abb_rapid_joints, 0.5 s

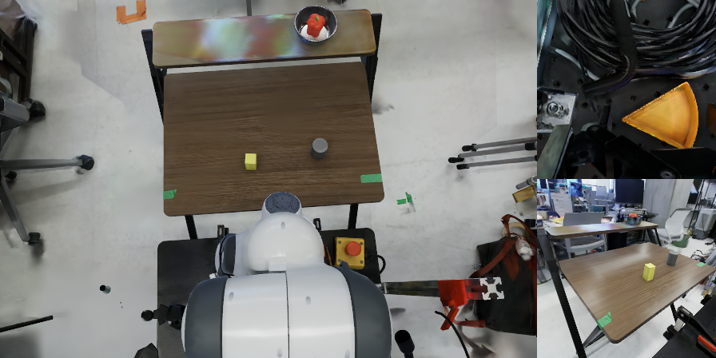R joints 4 9 -5 -168 3 157 1, 226 -6 20, -34 2 -94, 8 100 -1, 89. Camera 159 16 1158, 28 0 -96, -3 -100 0
MoveAbsJ [4.0,9.0,-5.3,-167.8,3.0,157.4,0.6], vmax, fine, tool0;
g_MoveTo 88.6;

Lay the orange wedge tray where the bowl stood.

MoveAbsJ [3.7,11.8,-4.3,-166.5,4.4,158.9,-1.7], vmax, fine, tool0;
g_MoveTo 48.3;
